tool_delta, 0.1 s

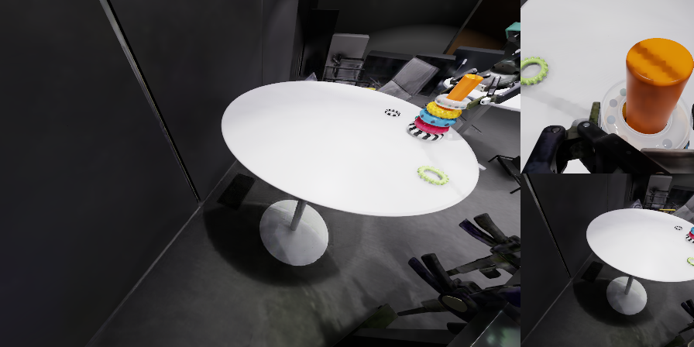R 603 203 510, -80 58 -11, -12 3 99, 84. Camera 328, 1 73 69, 100 -1 0

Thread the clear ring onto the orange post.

R494510502498502497504
